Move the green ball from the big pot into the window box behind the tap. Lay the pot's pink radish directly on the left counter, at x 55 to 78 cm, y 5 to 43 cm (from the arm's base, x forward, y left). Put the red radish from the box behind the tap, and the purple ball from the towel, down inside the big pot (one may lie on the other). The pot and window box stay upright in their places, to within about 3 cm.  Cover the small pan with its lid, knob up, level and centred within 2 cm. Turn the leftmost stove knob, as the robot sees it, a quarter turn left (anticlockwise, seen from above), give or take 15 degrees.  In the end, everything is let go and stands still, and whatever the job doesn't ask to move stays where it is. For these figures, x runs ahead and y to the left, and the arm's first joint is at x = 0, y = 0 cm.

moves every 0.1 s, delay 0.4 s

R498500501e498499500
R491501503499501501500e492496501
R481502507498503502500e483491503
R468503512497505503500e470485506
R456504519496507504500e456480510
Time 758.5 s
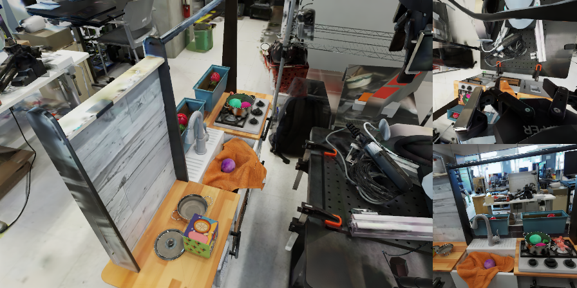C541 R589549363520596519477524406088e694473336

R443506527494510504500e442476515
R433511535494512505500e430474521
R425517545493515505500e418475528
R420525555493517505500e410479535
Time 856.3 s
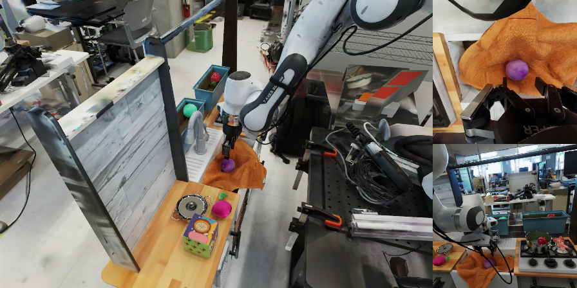C541 R519676439495600501465500406063e596529404

R498523499
R497532499
R495539499
R491540502
R489538504501500503500
R487535506501500504500
R487532507501500504500
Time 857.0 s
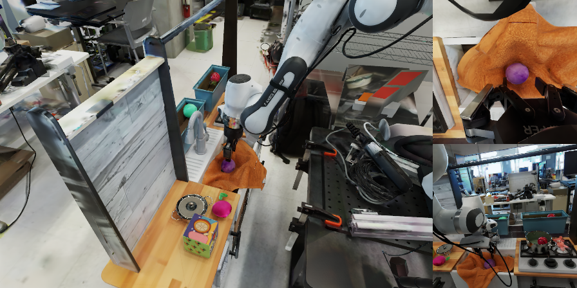C541 R521679438497600501466500406063e595530404

R487528507501500504500
R488526507502500504500
R488524506502500504500
R489524506501500503500
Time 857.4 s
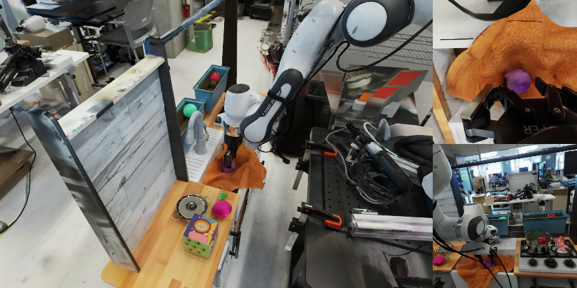C541 R521687437498600501466500406063e594537404

R489524505501500503500
R490524505501500503500
R491520505501500503500
R491516504501500503500
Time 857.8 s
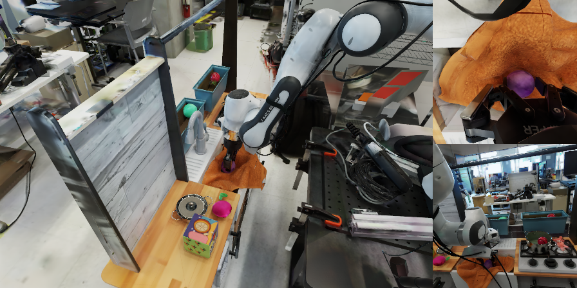C541 R521692438497600501465500406063e593542403

R491513504501500503500
R492512503501500503500
R492512503500500503460
R492512503500500503460
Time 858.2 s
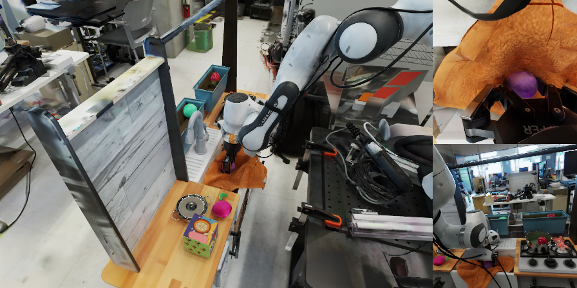C541 R520695438497600502465500406063e593545403

R493511503500500503460
R493510501500499503460
R494508501500499503460
R494508501500499503460
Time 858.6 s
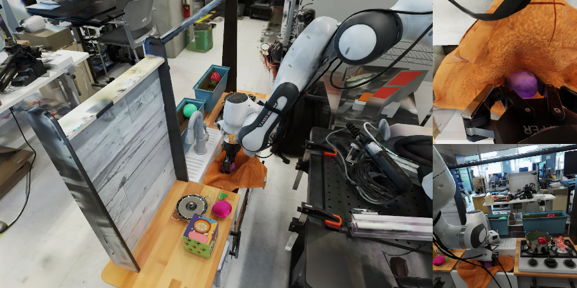C541 R520696438497600502465501406057e593546403

R494507501
R494507501
R494507501
R494507501
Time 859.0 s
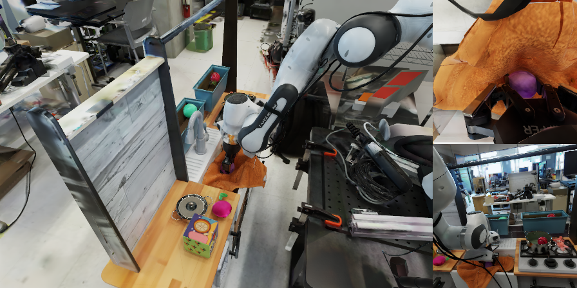C541 R520697439497600502465501406054e593547403

R494502501
R494498500
R494493500
R495488500
R496479500
R498470499
R502456497
R507444496
R510443495
R513445494
R513460492
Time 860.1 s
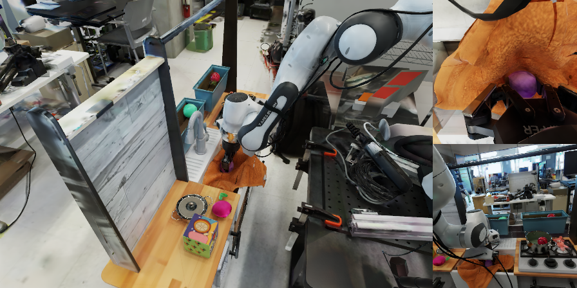C541 R519694439495600503465501406054e593545403

R513474491
R511485490
R509491491
R507493493
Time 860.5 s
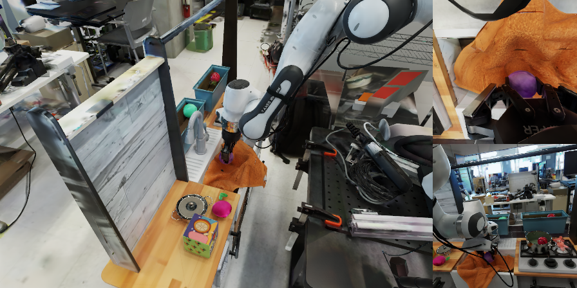C541 R518681440494600504466502406054e594534403

R505492494
R504492496
R502492497
R501495499
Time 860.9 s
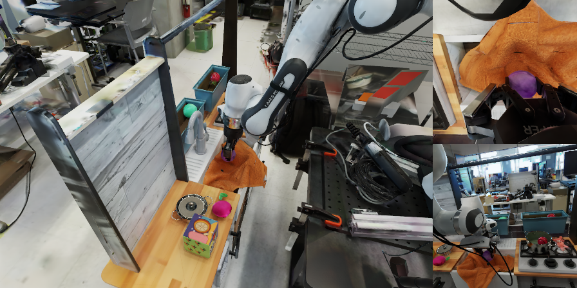C541 R520678439495600504466502406054e595529403

R500498499
hold
R499502500
R499503501
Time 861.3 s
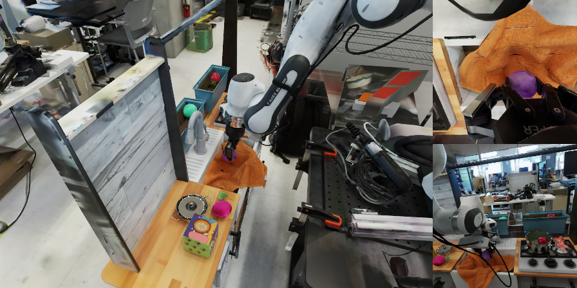C541 R521676438494600502466500406054e596527404

R498502501
R498502501
R498502501
R498502501
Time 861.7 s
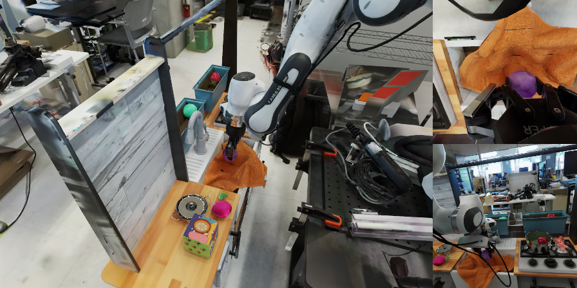C541 R521676437494600502466500406054e596526404

R498502501
R498502501
R498502501
R498502501
R498502501
R498502501
R499502501
R499502501
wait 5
R503487509501497500490
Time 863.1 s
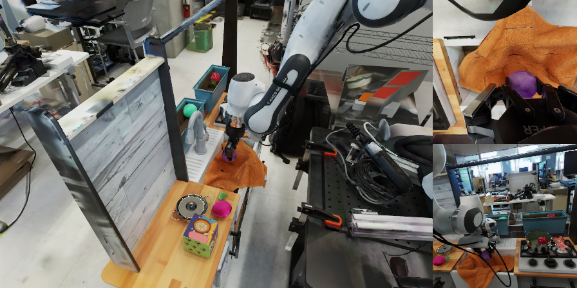C541 R521676438494600502466500406054e596527404

R506474517502493501490
R510455529503487502490
R515439537503484502490
R519432542503481502490
R523430543503479502490
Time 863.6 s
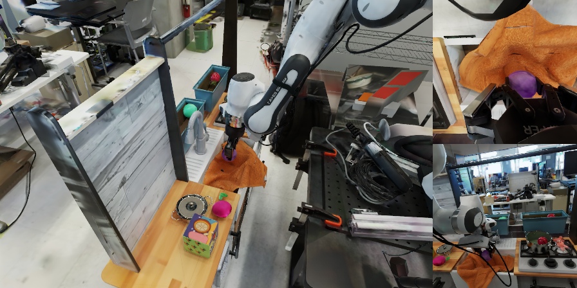C541 R521676438494600502467500406054e596526404

R524443539502480500490
R523455534501482499490
R520466530500483499490
R515477517499487499490
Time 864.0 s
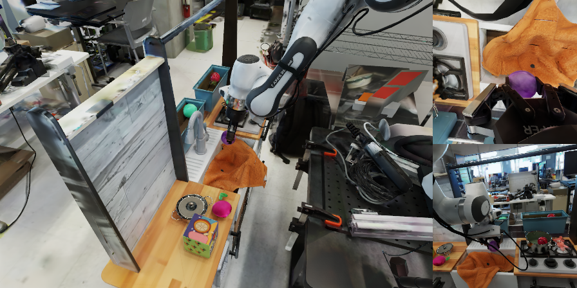C541 R520662452488599507481505402054e602520408

R511482521500488499490
R509485528500487499490
R507485536501486499490
R505488530500489499490
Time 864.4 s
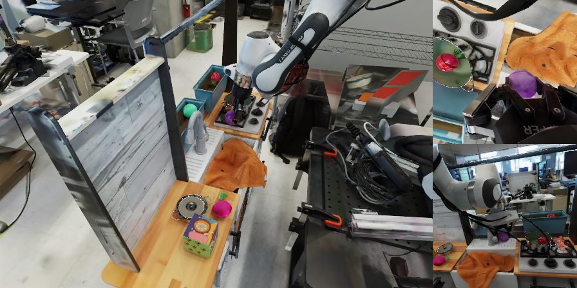C541 R525649466484598509496509400054e611513413

R504493533500489500490
R502496535500488500490
R501497541500487501490
R501498533499490501490
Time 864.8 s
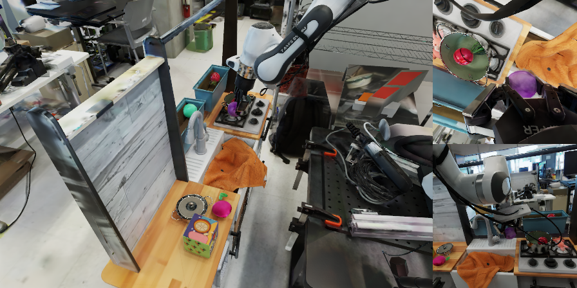C541 R527645475483598510507511401054e616513416

R501499536500488501490
R500501538500487501490
R499501535500487501490
R498506533499490501490
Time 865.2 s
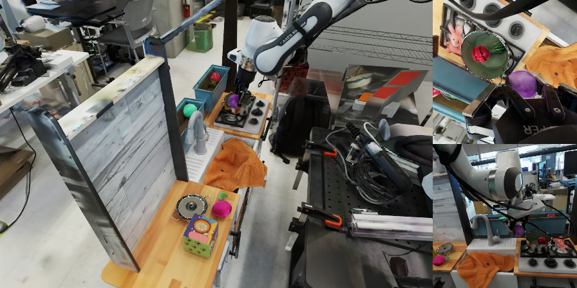C541 R528643487481598511517514402054e619517419

R498510530499493501490
R497518523498495501490
R497524518498496501490
R496527513497497501490
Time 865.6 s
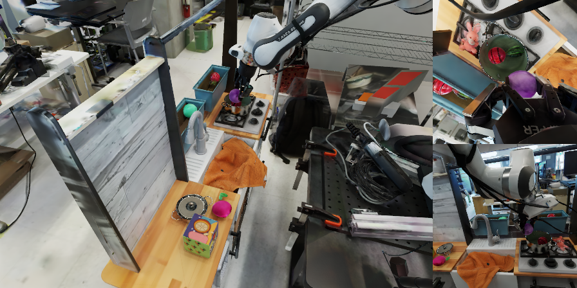C541 R529643498479597511527517405054e621524423

R496526510497498500490
R495518506
R494513504
R494510502
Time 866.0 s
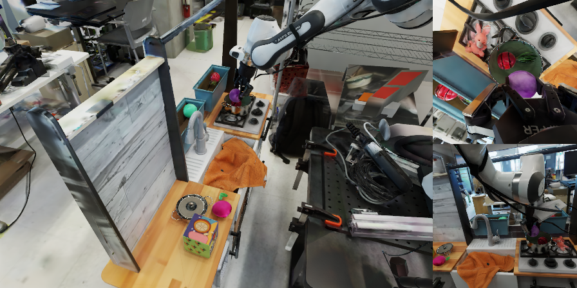C541 R530648505478597511531517406054e621532425

R496508501
R497508500
R498507500
R498507500
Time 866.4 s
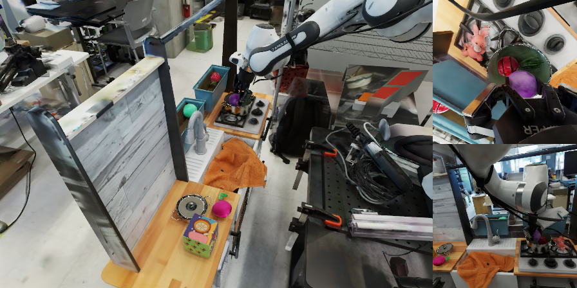C541 R530655507478597510531517406054e619541425

R498507499
R498506499
R499504499
hold
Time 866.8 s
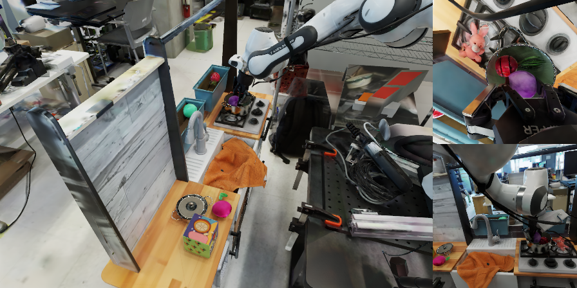C541 R529658507477597510531517406054e619544424

hold
hold
R501500499498498500514
R500500499498499500509
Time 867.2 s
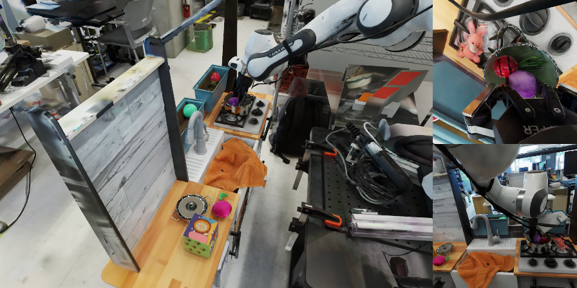C541 R529659507477597510531517406054e618546424

R499500498498499500509
R498499498
R498499498
R498499499
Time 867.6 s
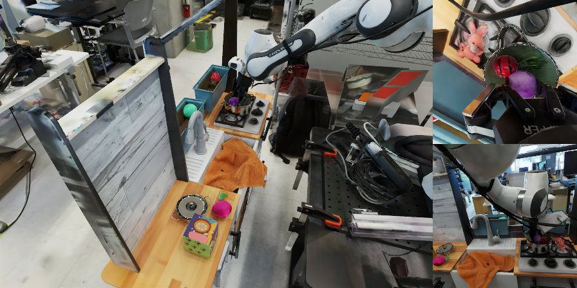C541 R529660507478597510532516407057e618546424

R498499499
hold
hold
hold
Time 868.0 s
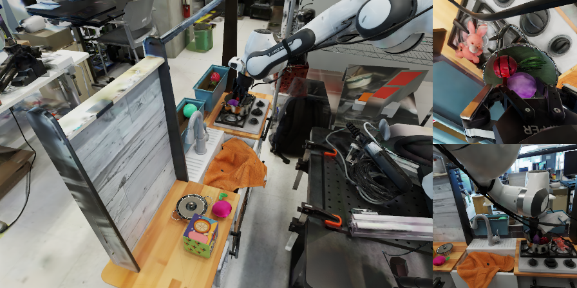C541 R529660507478597508533515407063e618547424

hold
hold
hold
hold
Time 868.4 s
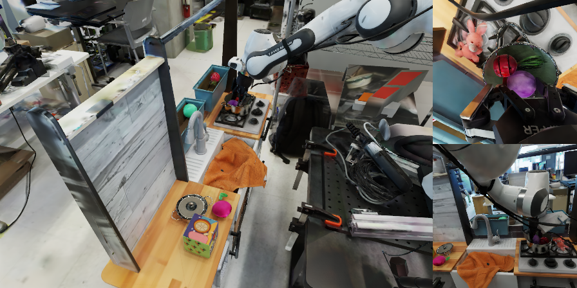C541 R529660507478597508532515407063e618547424

hold
R502488500
R503476499
R507458495
R513443489
R522437481499501499525
R531436473499501499525
R533447470499502499523
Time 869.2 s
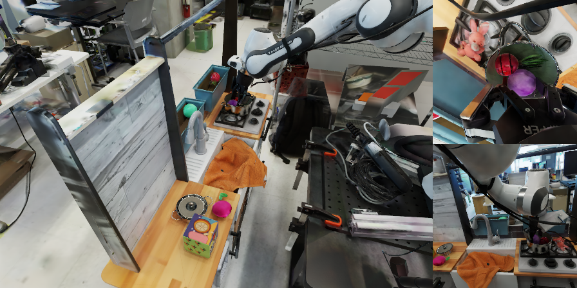C541 R528657508477597509533516407063e618545424

R533457469499502499513
R526474474
R519486479
R513495484
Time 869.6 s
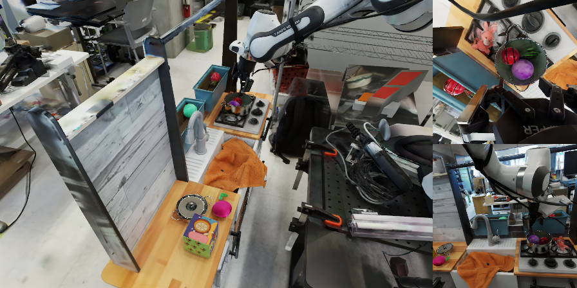C541 R530641507476597509534517407080e622531425

R509498488500503501500
R507498491500503501500
R507497493501503501500
R507498493
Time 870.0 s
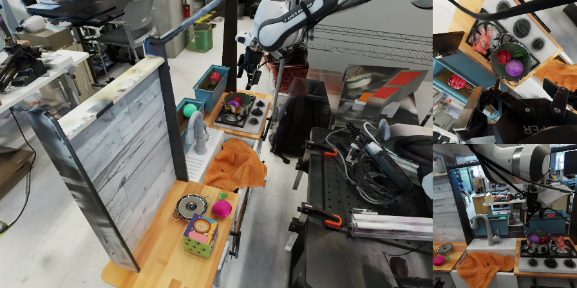C541 R535632502478597507535515407088e627519424

R506500491
R504503491
R502505493
R500504497
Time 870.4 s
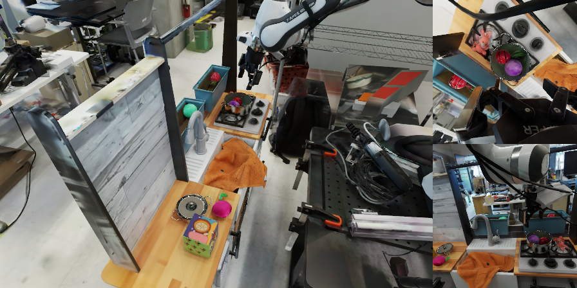C541 R536631502477597508533516407088e628517424

R500503500
R500501503
R500501504
R500501504
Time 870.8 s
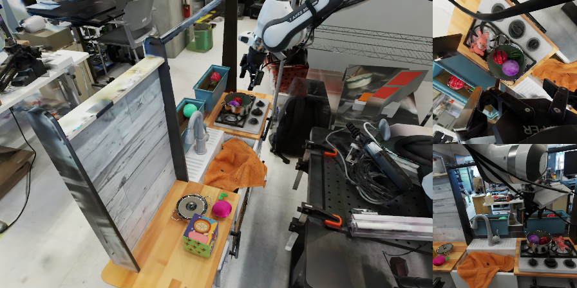C541 R537631499477597508532515406088e629514423

R500501504
R499501503
R499501503
R499501503
R499501503
R498501502
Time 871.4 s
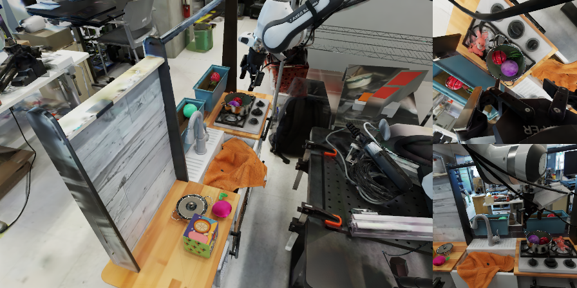C541 R537632499477597508532515407088e629514423

R498501501
R498502500
R498502500
R498502500
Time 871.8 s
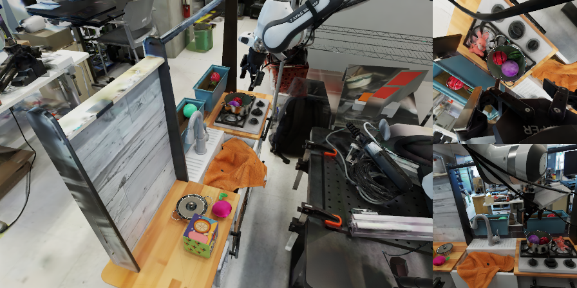C541 R537632500477597508532516407088e629514423

R498502500
hold
hold
hold
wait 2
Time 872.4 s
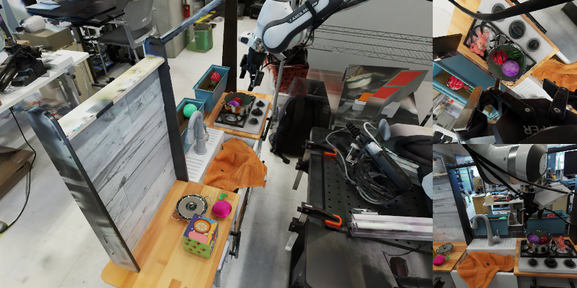C541 R537632500477597509532516407088e629515423

hold
hold
hold
hold
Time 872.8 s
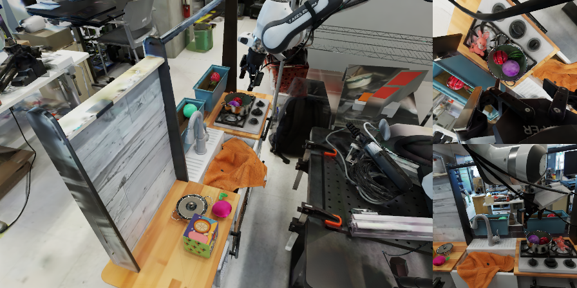C541 R537632500477597509532516407088e629515423

done
